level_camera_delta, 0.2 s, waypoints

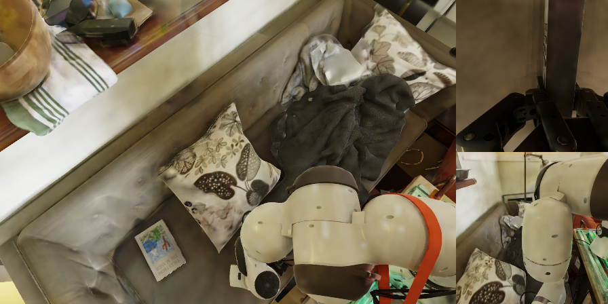R 81 1109 -31, -7 99 9, 68 11 -72, 27. Camera 1122, 0 92 39, 100 0 0

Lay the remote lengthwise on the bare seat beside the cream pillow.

R504501497498500499473
